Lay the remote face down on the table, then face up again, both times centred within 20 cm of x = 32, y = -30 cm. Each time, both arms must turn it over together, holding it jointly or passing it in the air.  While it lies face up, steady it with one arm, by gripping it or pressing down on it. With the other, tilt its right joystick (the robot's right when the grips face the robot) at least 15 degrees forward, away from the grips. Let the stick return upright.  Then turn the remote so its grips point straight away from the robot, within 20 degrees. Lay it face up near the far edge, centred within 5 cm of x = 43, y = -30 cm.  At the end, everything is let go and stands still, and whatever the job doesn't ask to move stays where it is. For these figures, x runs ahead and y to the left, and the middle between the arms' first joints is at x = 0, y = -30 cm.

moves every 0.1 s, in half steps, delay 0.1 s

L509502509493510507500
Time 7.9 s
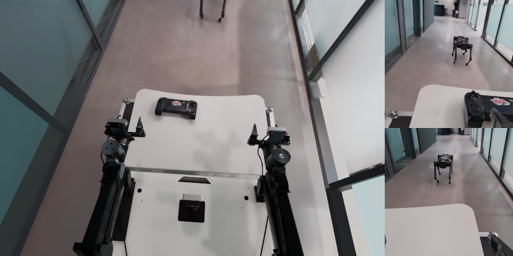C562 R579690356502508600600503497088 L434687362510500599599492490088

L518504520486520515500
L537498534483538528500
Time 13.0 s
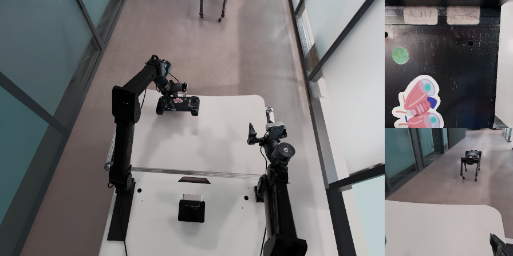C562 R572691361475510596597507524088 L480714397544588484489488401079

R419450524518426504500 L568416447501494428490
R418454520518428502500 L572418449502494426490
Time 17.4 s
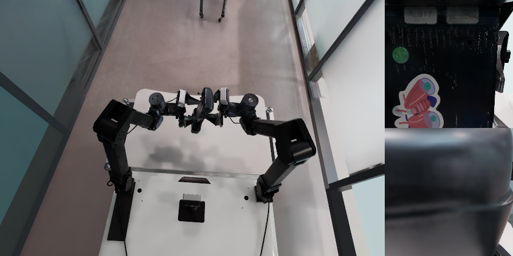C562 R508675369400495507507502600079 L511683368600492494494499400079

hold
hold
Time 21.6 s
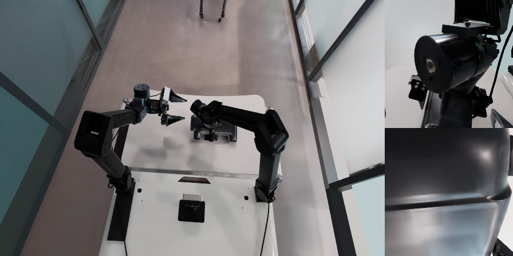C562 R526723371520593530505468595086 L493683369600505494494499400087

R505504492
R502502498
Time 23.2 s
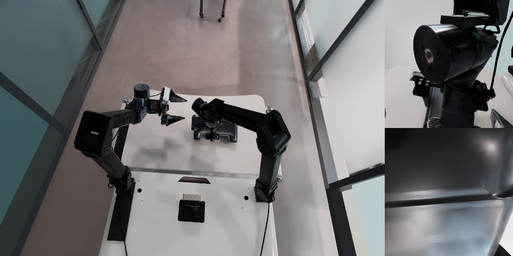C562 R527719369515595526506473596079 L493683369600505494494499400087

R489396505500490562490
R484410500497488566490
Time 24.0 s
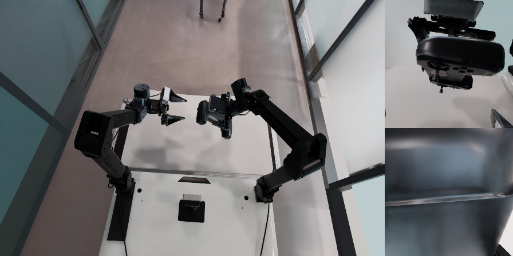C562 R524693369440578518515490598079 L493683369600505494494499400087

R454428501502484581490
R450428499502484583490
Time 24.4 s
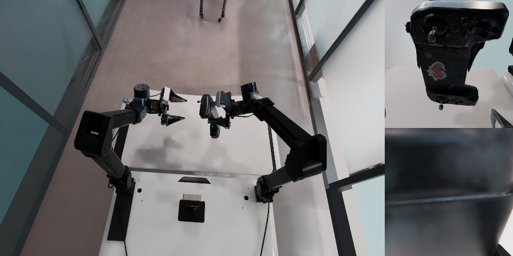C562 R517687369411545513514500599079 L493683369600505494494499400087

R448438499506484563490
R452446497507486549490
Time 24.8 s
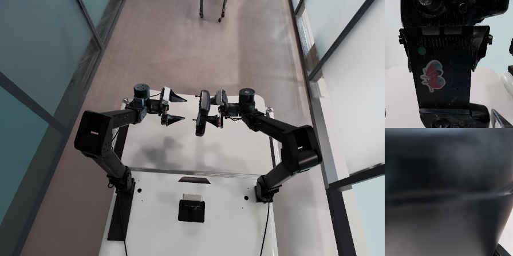C562 R508682370401513509509506599079 L493683369600505494494499400087

R498470496509494509490
R498478496508496505490
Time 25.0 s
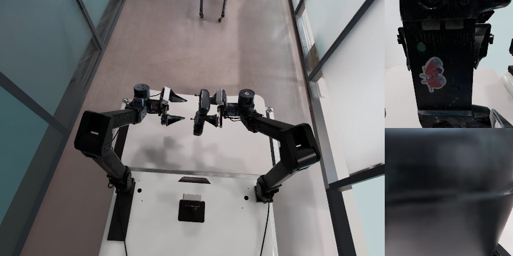C562 R508680370401510508509506599079 L493683369600505494494499400087

R498480496510496505490
R498480498510496505490
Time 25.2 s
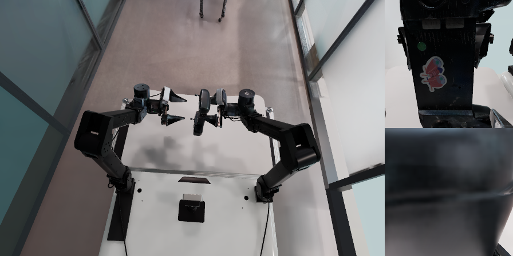C562 R508680369401510508508506600079 L493683369600505494494499400087

R500482498508496503490
R500490498
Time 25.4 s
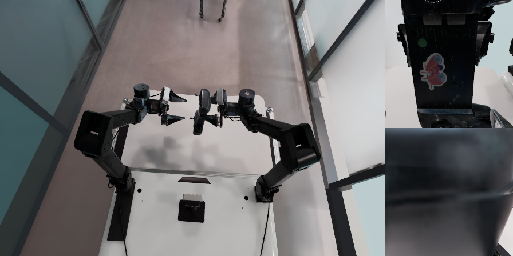C562 R508679369401508507507504600079 L493683369600505494494499400087

R500494500
R500496500
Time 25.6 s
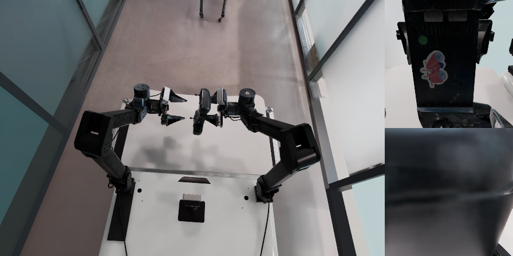C562 R508678369400508506506503600079 L493683369600505494494499400087

hold
hold
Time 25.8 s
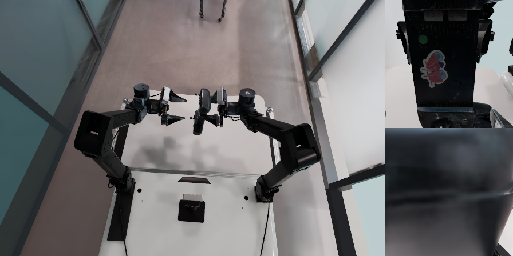C562 R508678369400508506506503600079 L493683369600505494494499400087

hold
hold
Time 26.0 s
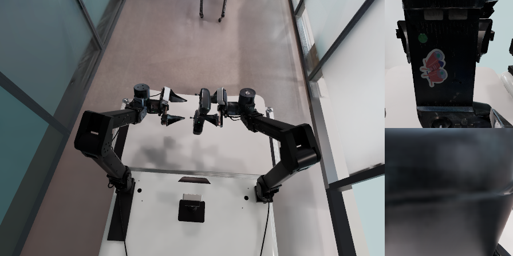C562 R508678369400508506506503600079 L493683369600505494494499400087

hold
L537502496498502500500
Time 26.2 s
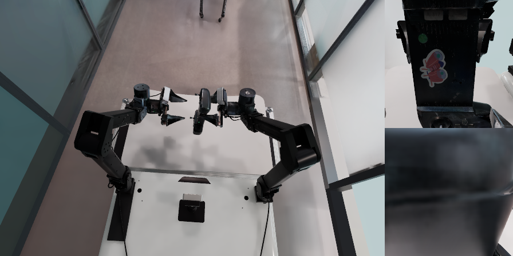C562 R508678369400508506506503600079 L493683369600505494494499400087

L575504494496502502500
L583506496
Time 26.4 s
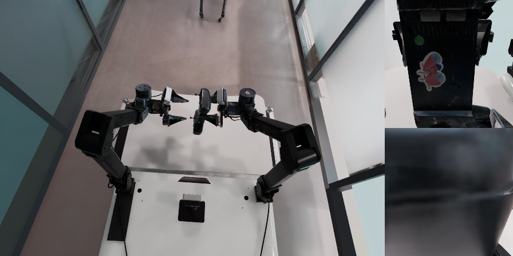C562 R508678369400508506506503600079 L497684368600505492492498400087

L570506503
L548504507
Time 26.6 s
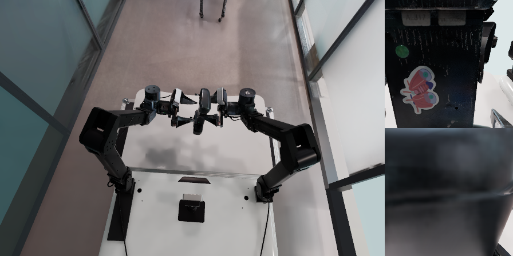C562 R508678369400508506506503600079 L505684367599506491491497400087

L531502507
L519502506
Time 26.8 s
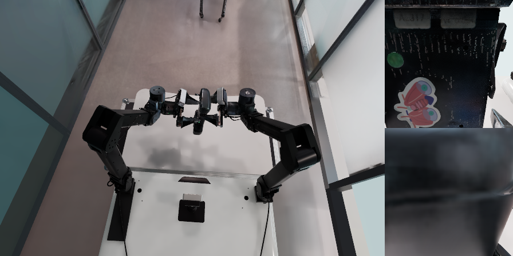C562 R508678369400508506506503600079 L509684367599506492492497400087

L516502506
L505502507
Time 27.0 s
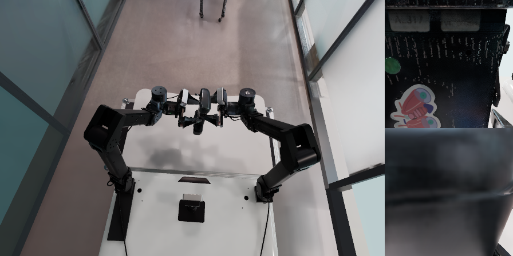C562 R508678369400508506506503600079 L510685367599506492492497400087

L497500506
L497502506500498500460
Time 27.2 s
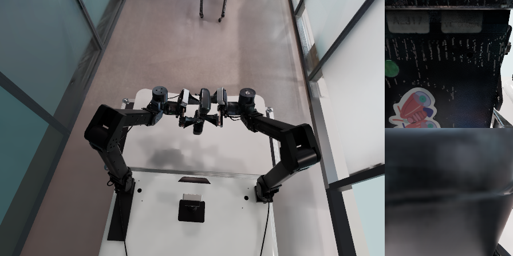C562 R508678369400508506506503600079 L511685367600506492492497400087

L500502504500498500460
L500502502500500500460
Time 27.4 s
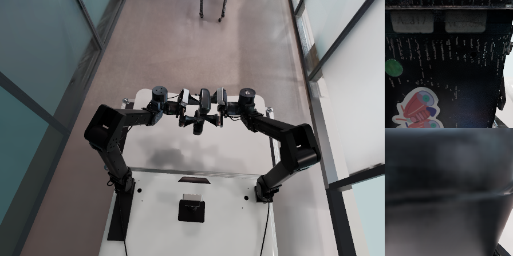C562 R507678369400508506506503600079 L511685368600506492493497400079

L500502502500500500460
L500502502500500500460
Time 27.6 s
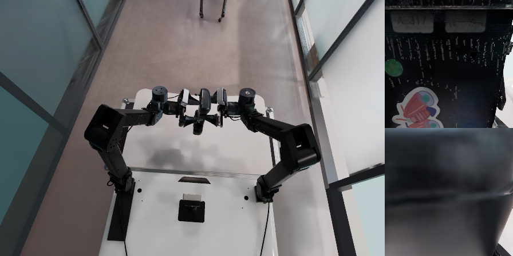C562 R507678369400508506506503600079 L511685368600506492493497400079

hold
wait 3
R500500502500500500514
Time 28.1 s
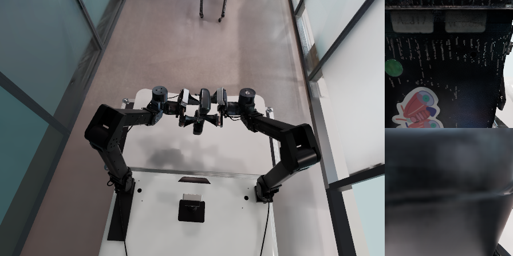C562 R507678369400508506506503600079 L511685368600506492492497400079

R500500500500500500509
R500500500500500500507
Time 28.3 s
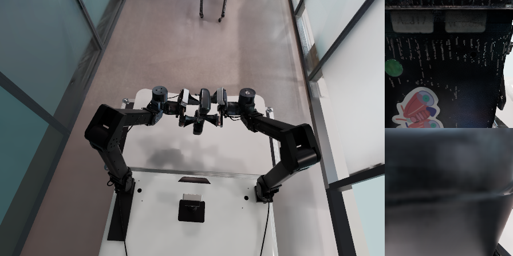C562 R507677369400507506506502600082 L511685368600506492492496400079

R500512498 L500492498
R500514498494500499500 L500488498
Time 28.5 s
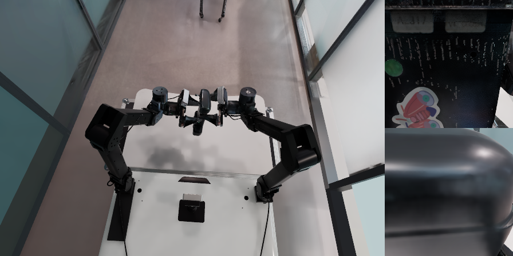C562 R507676369400507506506500600086 L511686368599507493493495400079

R500514498494500499500 L500488498
R524508496 L500490500
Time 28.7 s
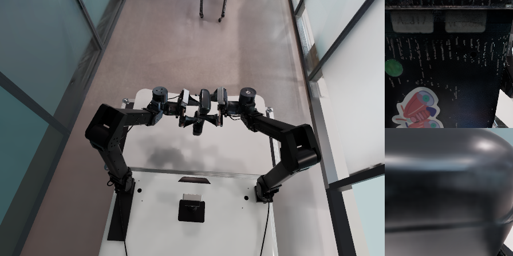C562 R507677369400507506506501600086 L511686368600507493493495400079

R551500497 L500494500
R559500496499500494500 L484508500501500510490
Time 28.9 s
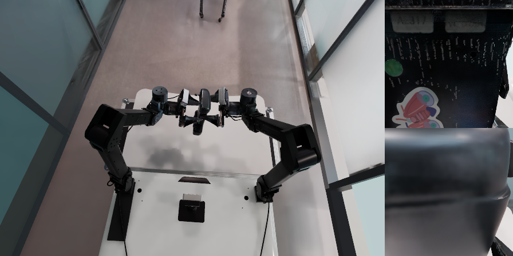C562 R511678369400507507507502600086 L511685368600506493493496400079

R551504493499498488500 L468520503502502522490
R549510491498498484500 L455538503500504540490
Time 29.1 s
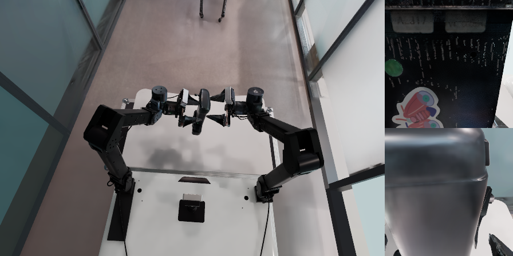C562 R516677369401509507507502600086 L509686369599510493494497400079

R549516491498498484500 L454556497496506554490
R549518489496498483460 L457566492495506564490
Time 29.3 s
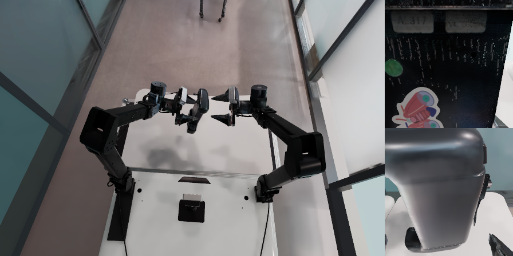C562 R521678370401514507508502600086 L505688371597523494494498400079

R547520489496496483460 L461570488495508568490
R547524491495496485460 L467568487493510570490
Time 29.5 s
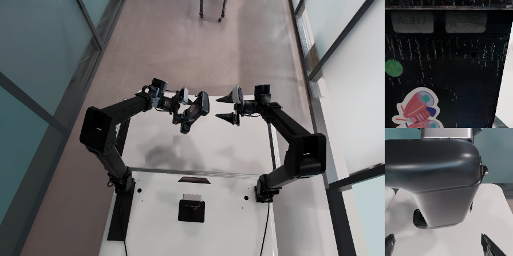C562 R526679370402520508508502600063 L501693371590543494494497400079

R545528489493496485472 L472564483493510570490
R541532492493496487485 L476560483491508567490
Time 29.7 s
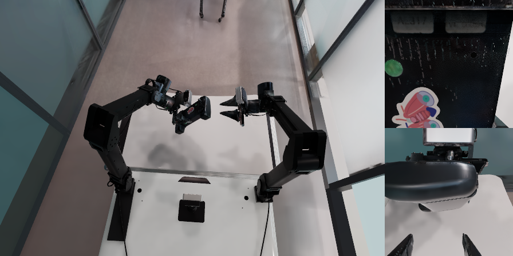C562 R530681370403525507508503600036 L499699372578562492493496400079

R539538496493498485495 L475560485491506567490
R528544499493498487500 L477562486491506569490
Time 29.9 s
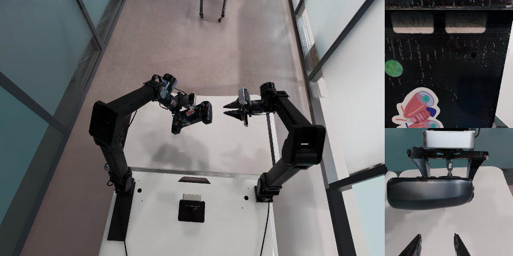C562 R534683370405529506507504600027 L497704372563577491492495400079

R520546502493498489500 L477562486491504569490
R508550505491498493500 L479566486491504567490
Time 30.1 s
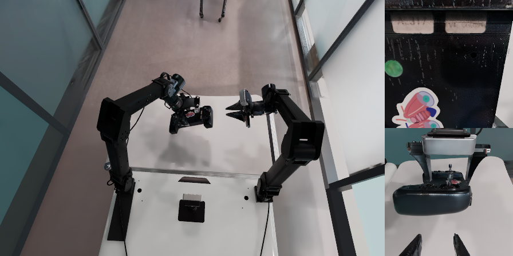C562 R537688370406533505507506600027 L496709372545589490491493401079

R499550506490498497500 L477566486491502567490
R487548507492500499500 L477564486492500555490
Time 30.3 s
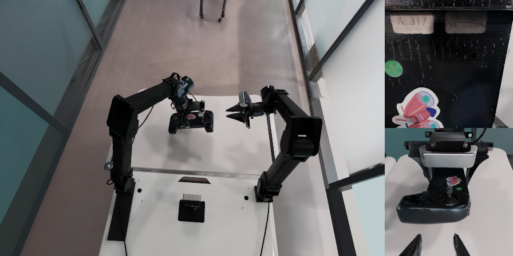C562 R538692371406535504507508599027 L496715373526596490491492401079

R481548506494500499500 L476558483492500543490
R477546508494500499500 L477544486491498525490
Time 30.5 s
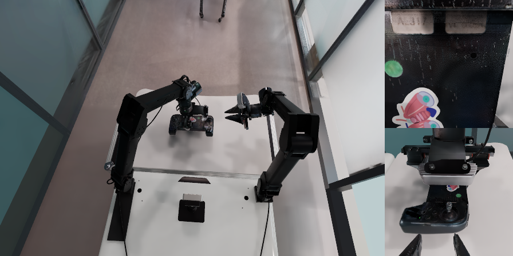C562 R537697372407536503506509599027 L495721373511599489492490401079

R475546507492500501500 L479534486495498514490
R473546507494502501500 L484524484493500509490
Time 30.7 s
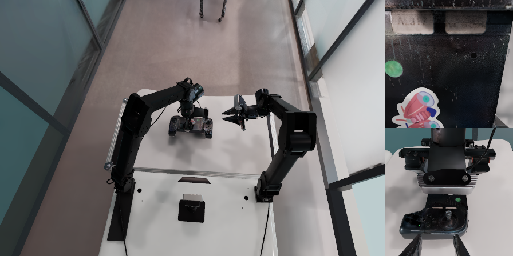C562 R534701373407536502506510599027 L495725373506599489493489401079

R471544505494502501500 L485520486493500507490
R471540505 L486514484493500507490
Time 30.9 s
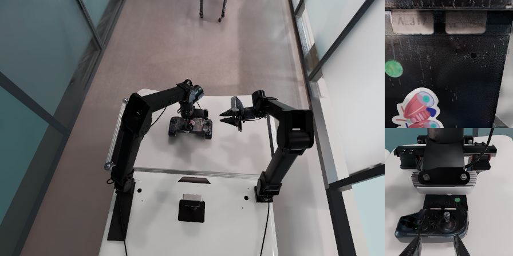C562 R532706373407536502506511599027 L495726373506599489493490401079

R472538503 L486510484493500507490
R478530502 L484506482493500509514
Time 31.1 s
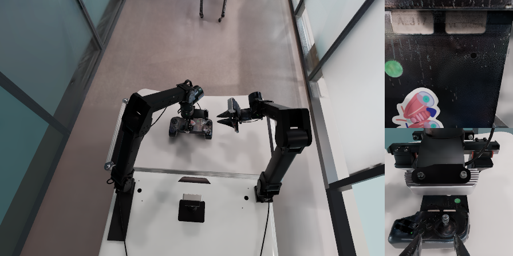C562 R529709373407536502506511599027 L495727373506599490493490401079

R482524502 L484506482493500509509
R490514501 L484506482491500507508
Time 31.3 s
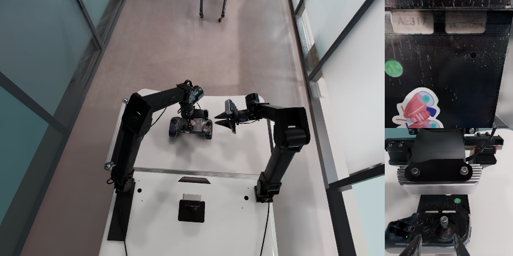C562 R527712374407536502506511599027 L495727373506599490493490401083

R496508498 L484506484491500507500
R498502496 L485506486493500507500
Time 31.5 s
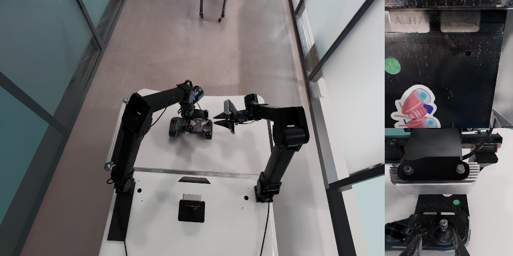C562 R526713374407536502507511599027 L494727372506599489493489401087

R500502496 L489506489495500506500
R500502496 L491506491495500506500
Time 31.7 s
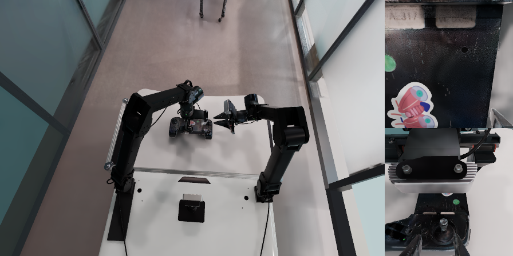C562 R526713374407536502507511599027 L494727372505599488493489401087

R498502496 L493504493
R498502496 L496502496
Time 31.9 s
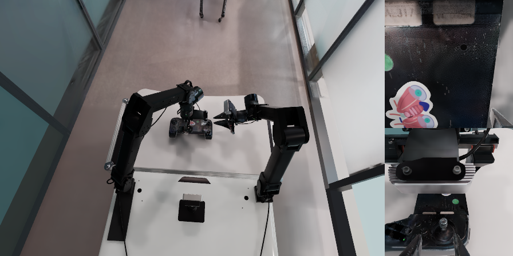C562 R526713374407536502507512599027 L493728371504599487493487401087

hold
hold
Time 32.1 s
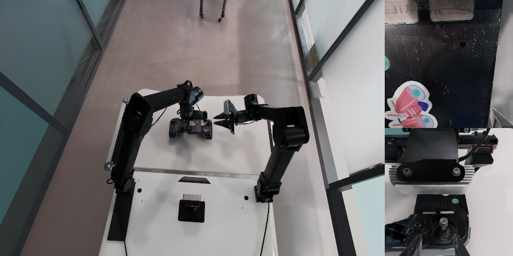C562 R526713374407536502507512599027 L493728371503599486493487401087

hold
R489510509498494502500 L500500500500500498460
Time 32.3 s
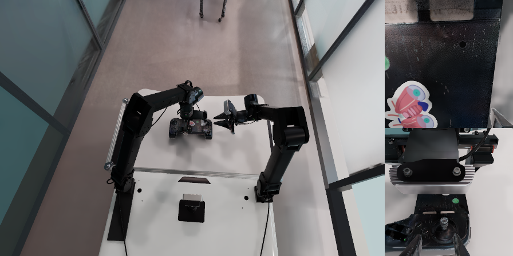C562 R526713374407536502507512599027 L493728371503599486493487401087

R478520518498490500500 L500500500500500498460
R469518511500492502500 L502504500500500498460
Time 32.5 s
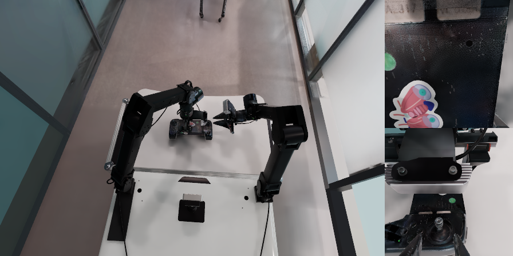C562 R525715375407536500505514599027 L493728371503599486493486401080

R464512502 L502508500500500498460
R470508503 L502506500500500498460
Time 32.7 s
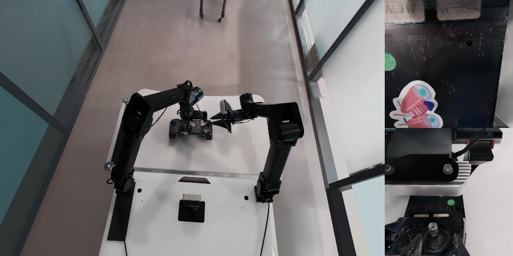C562 R522716375407536497503514599027 L493728371503599486493487401080

R479506506 L502506500
R493504513 L500506500
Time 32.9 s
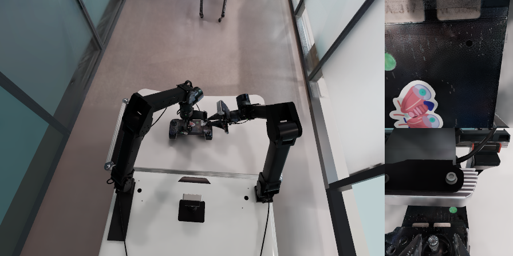C562 R519717375406535497502514599027 L493728371503599486493487401080

R498504520 L500506500
R500502522 L502506500
